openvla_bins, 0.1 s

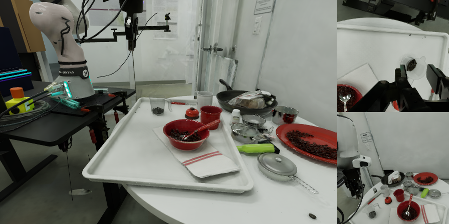R -136 -249 627, -11 78 61, 1 -61 79, 30. Camera 362, 0 -91 -41

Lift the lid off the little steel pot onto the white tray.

147 138 127 125 128 125 93
